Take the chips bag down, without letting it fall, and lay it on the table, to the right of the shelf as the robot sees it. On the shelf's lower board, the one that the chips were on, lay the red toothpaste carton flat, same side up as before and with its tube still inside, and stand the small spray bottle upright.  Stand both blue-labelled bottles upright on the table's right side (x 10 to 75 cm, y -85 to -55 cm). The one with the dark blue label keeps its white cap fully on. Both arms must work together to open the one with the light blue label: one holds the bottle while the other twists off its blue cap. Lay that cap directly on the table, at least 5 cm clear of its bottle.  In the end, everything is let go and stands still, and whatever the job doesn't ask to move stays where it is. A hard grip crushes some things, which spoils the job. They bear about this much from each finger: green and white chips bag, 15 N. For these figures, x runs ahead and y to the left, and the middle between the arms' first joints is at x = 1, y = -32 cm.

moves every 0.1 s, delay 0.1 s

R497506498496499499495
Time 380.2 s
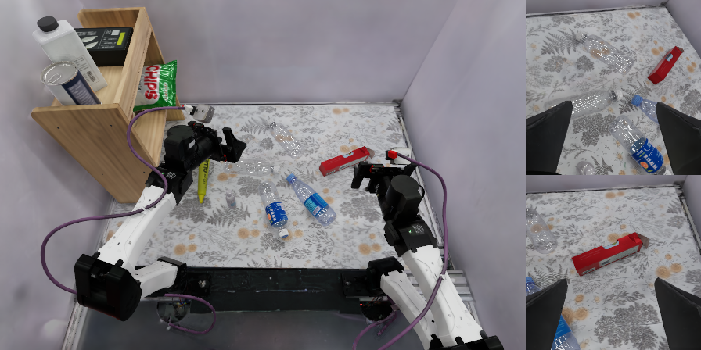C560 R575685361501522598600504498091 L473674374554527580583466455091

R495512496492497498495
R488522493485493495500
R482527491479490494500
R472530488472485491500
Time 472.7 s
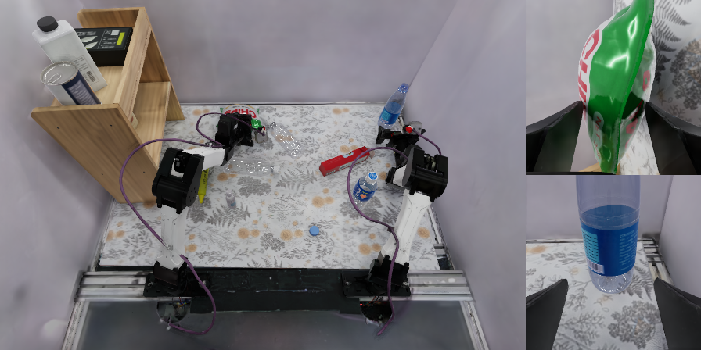C560 R621726435500486599600502500089 L473722432535542584507588453067

L500502499
L501502498499501501505
L501502498
L501502498499501501505
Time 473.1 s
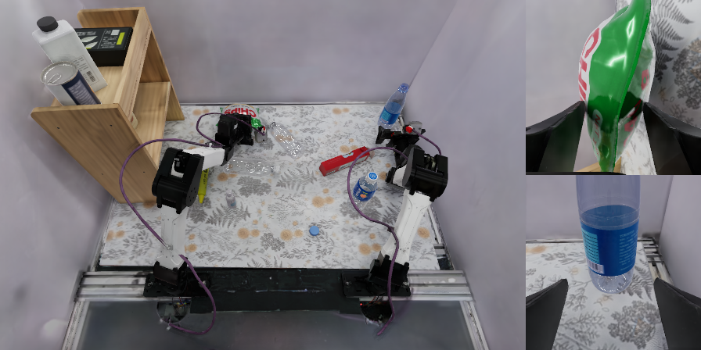C560 R621726435500486599600502500089 L473722432534542584507588453063

L501502498
L501502499499500500505
L501502499
L501501499499500500505
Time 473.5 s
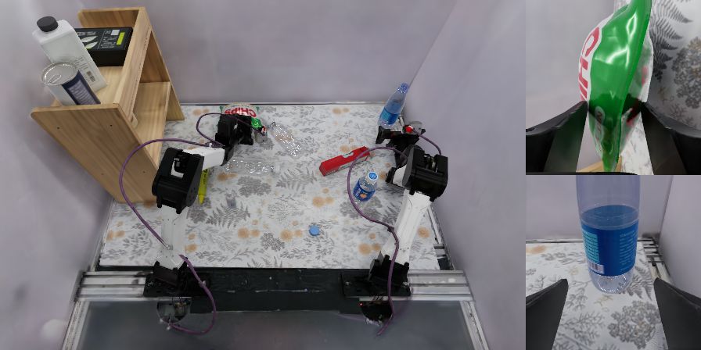C560 R621726435500486599600502500089 L473722432534542584506588453058

hold
L501501499499500500505
hold
L501499500500500499505
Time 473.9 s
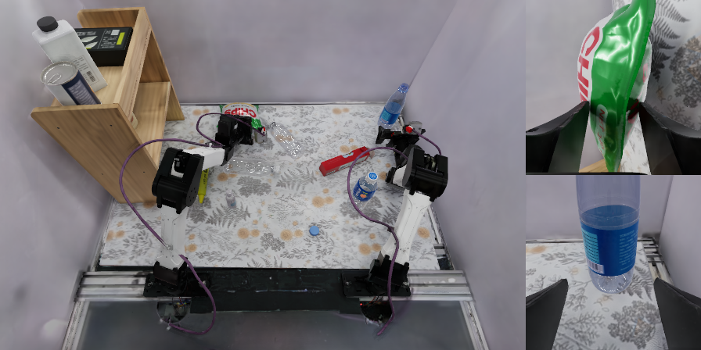C560 R621726435500486599600502500089 L472723432534543583506588452054

hold
L501499500500500500505
hold
L501499500500500500505
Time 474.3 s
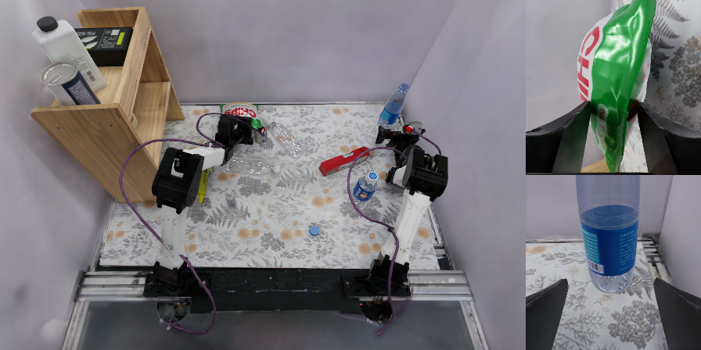C560 R621726435500486599600502500089 L472723432534543583506587452050

L501499500
L501499500500500500505
hold
L500499500500500500505
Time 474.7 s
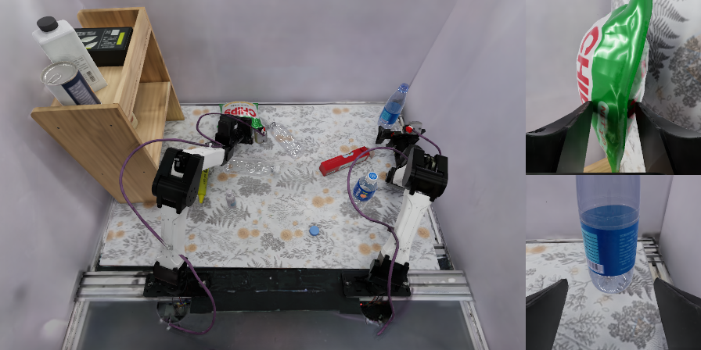C560 R621726435500486599600502500089 L472723432534544583506587452046

L500498501
L500498501500500500505
L500498501
L501497501501500499505
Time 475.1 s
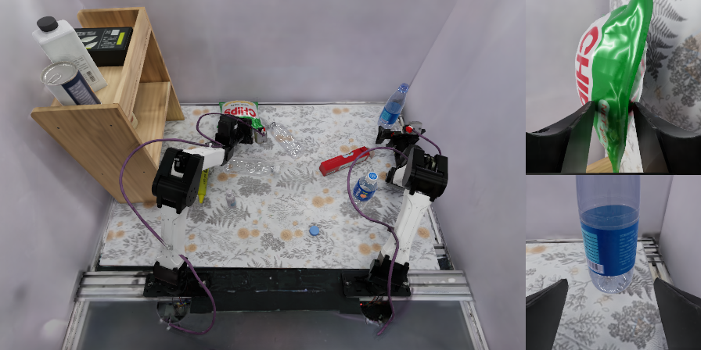C560 R621726435500486599600502500089 L472723432534544583506587451042

L501497501
L501496501501500499505
L500497501
L500497501501500499505
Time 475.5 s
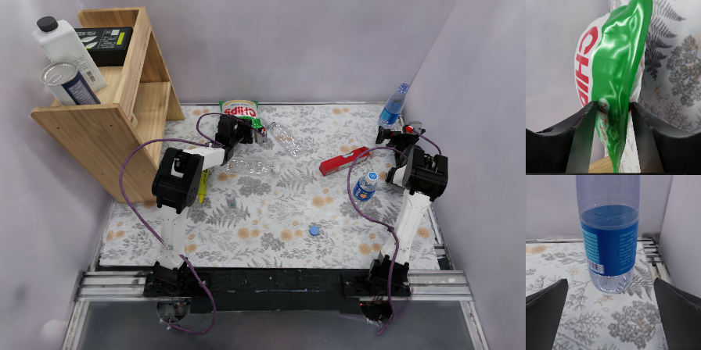C560 R621726435500486599600502500089 L472723432534544583506587451038

L500497501
L501497501501500499505
L500497501
L500497501501500500505
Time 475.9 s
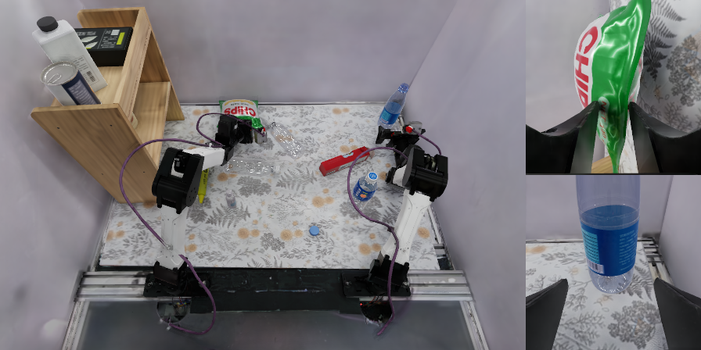C560 R621726435500486599600502500089 L472723432534544583506587451034

L500497501
L500497501501500500505
L500497501
L500497501501500500505
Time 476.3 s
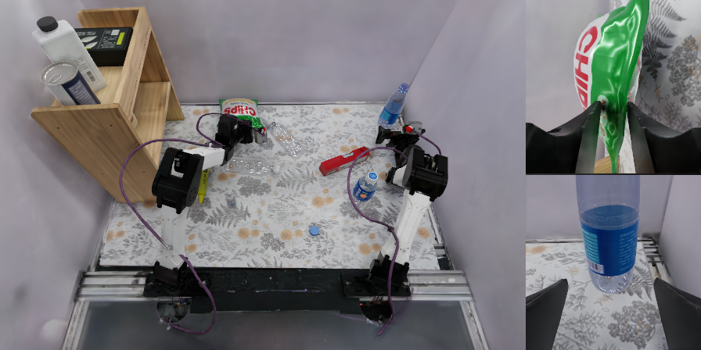C560 R621726435500486599600502500089 L472723432534544583506587451029

L500498501
L500498501501500500505
hold
L500499500500500500505
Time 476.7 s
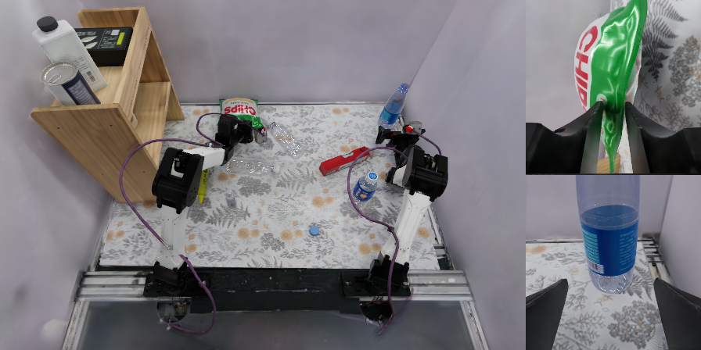C560 R621726435500486599600502500089 L472723432534544583506587452025

L500499500
L500500500500500500505
hold
L500500500500500500505
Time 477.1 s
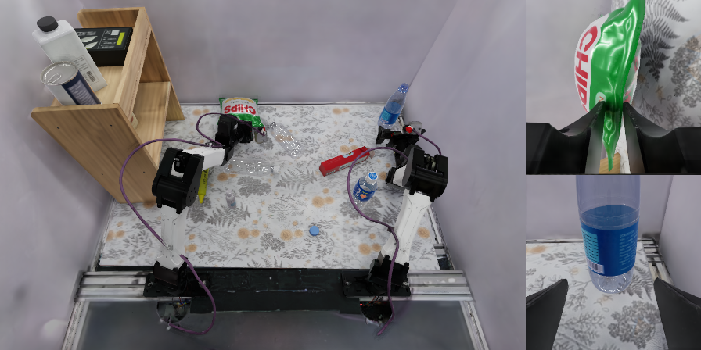C560 R621726435500486599600502500089 L472723432534543583506587452021

hold
L500500500500500500505
hold
L500500500500500500505
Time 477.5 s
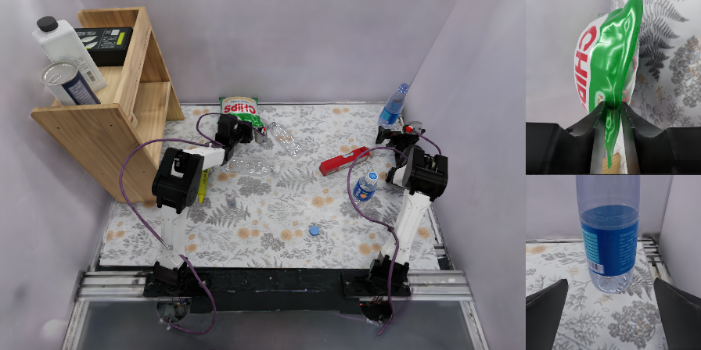C560 R621726435500486599600502500089 L472723432534543583506587452016

hold
L500500500500500500505
hold
L500500500500500500505
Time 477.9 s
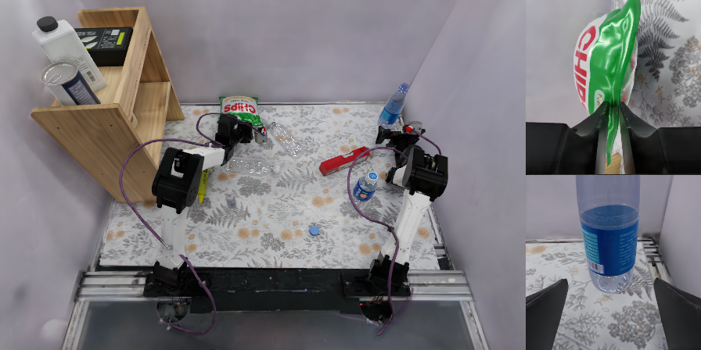C560 R621726435500486599600502500089 L472723432534543583506587452012

hold
L500500500500500500505
hold
L500500500500500500505
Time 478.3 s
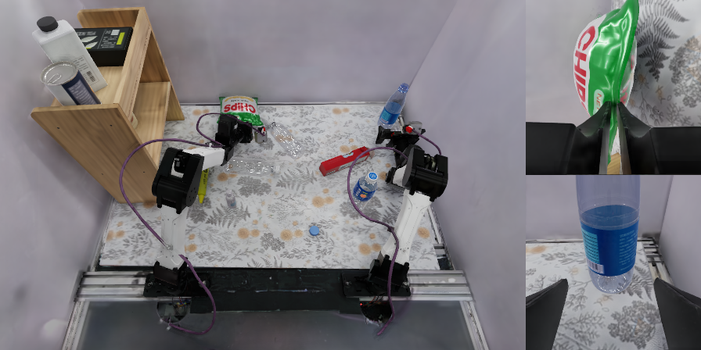C560 R621726435500486599600502500089 L472723432534543583506587452008

hold
hold
L500500500500500500540
L500500500500500500540
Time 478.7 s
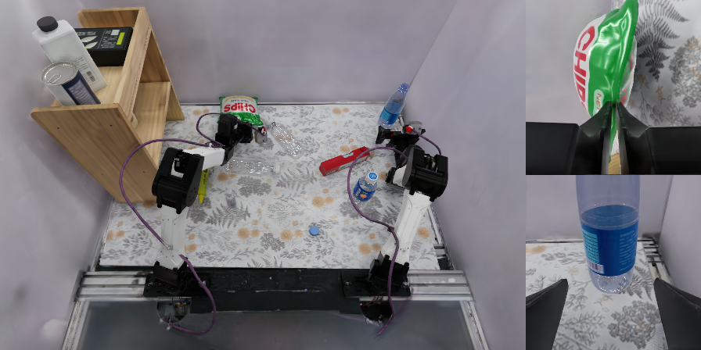C560 R621726435500486599600502500089 L472723432534543583506587452012

L500500500500500500540
L500500500500500500540
L500499500500500500540
L500500500500500500526
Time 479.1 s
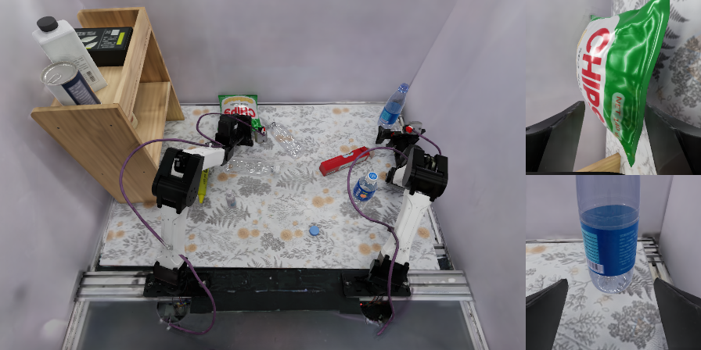C560 R621726435500486599600502500089 L472723432534543583506588452074

L500500500500500500505
hold
hold
hold
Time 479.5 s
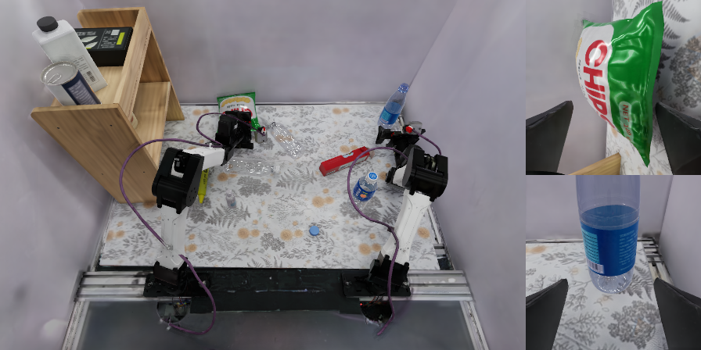C560 R621726435500486599600502500089 L472723432534543583506588452089

L499499498
L499498496
L497496490
L495494484499500499500
L494491471495500497500
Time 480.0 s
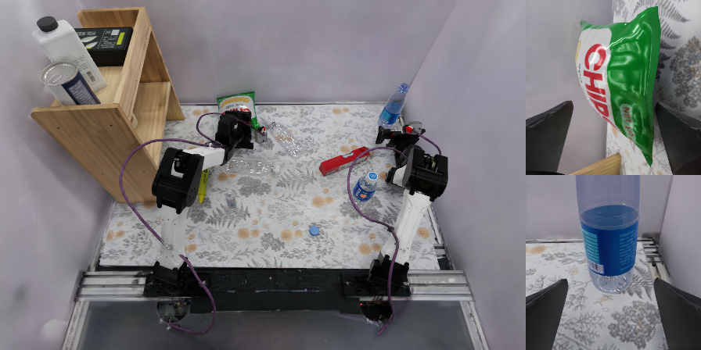C560 R621726435500486599600502500089 L472722432534543584506588452089

L494489460492500495500
L505487454486501489500
L517489451481502484500
L538491458476504478500
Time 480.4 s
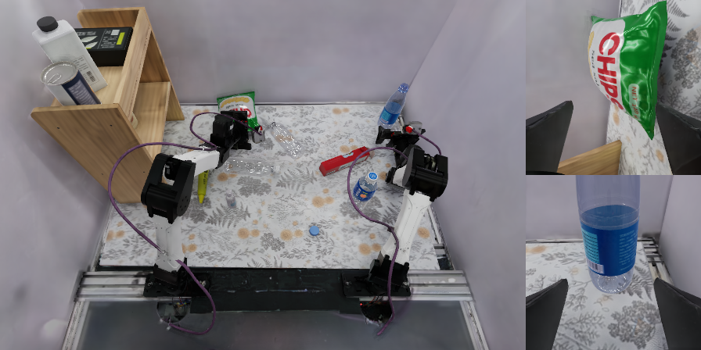C560 R621726435500486599600502500089 L471713424535542583512586451089

L554496464472505473500
L570500467472507471500
L578496470474507469500
L580507463477506471500
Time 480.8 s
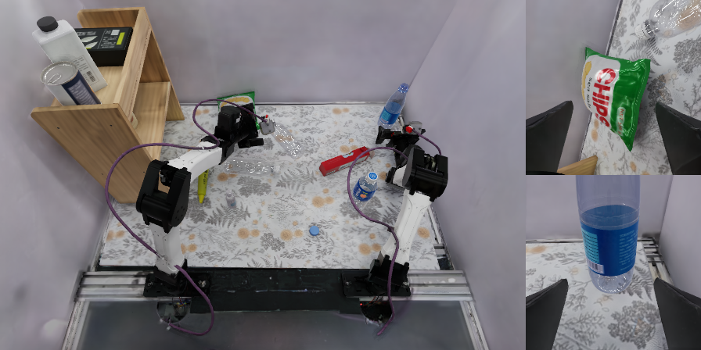C560 R621726435500486599600502500089 L486703417550543575530573438089

L580519457478506473500
L578533451479506476500
L576538450481506476500
L571548449479506477500
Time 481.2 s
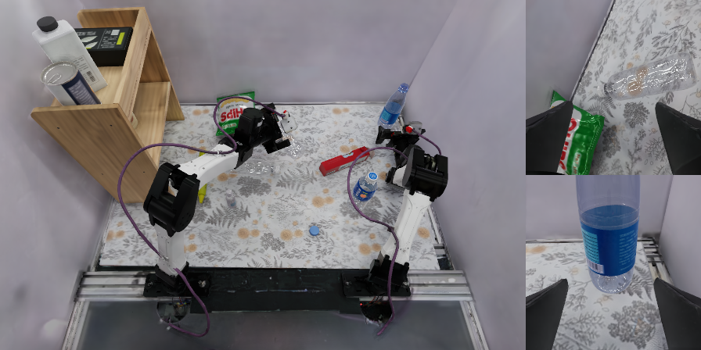C560 R621726435500486599600502500089 L511699405566536566542554427089

L568552449478506478500
L565553451478507477500
L563551453478508477500
L554558464478509478500
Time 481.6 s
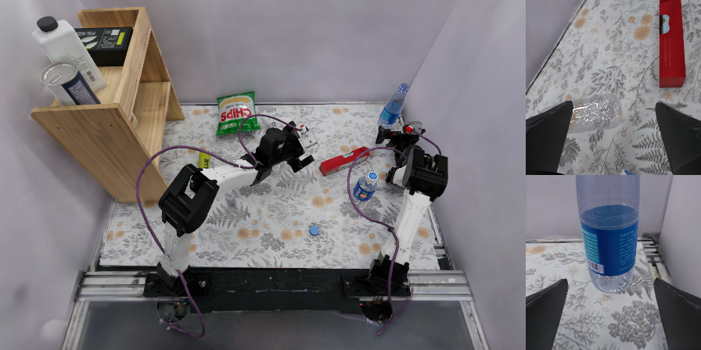C560 R621726435500486599600502500089 L533708391578530555546532417089

L544564476478509480500
L528565490481508485500
L517559500484506489500
L510537505490504492500
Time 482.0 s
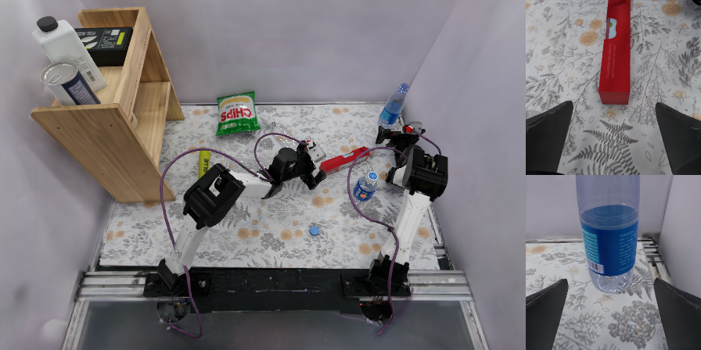C560 R621726435500486599600502500089 L547727383586526544543508410089

L505520508495503494500
L501510506497502496500
L500509502498502498500
L499514500497502500500
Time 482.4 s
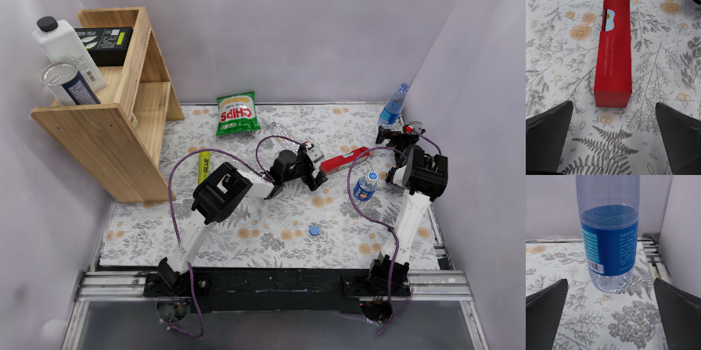C560 R621726435500486599600502500089 L549731386588522542542501409089

L498517498497502501500
L498518499497501501500
L497519499497501502500
L497518499497501502500
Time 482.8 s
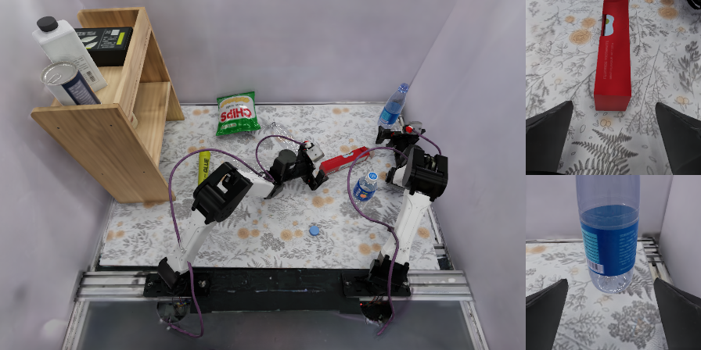C560 R621726435500486599600502500089 L550731385589521541542500409089

L497512499
L498504500
hold
hold
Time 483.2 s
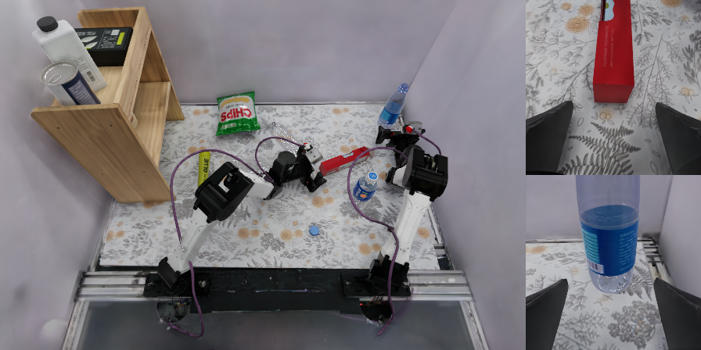C560 R621726435500486599600502500089 L549735385589523540541499409089

hold
L503502501499500501485
L506505503499499501485
L516508507499499501488
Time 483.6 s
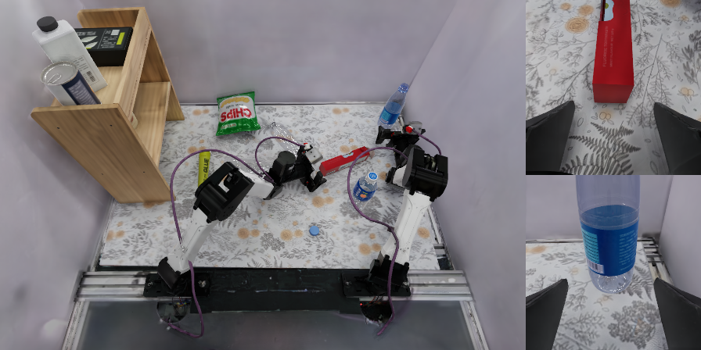C560 R621726435500486599600502500089 L549735386589523540541499409081

L524514510498499502500
L530518511497499503500
L532519511497499503500
L529516506498499503500
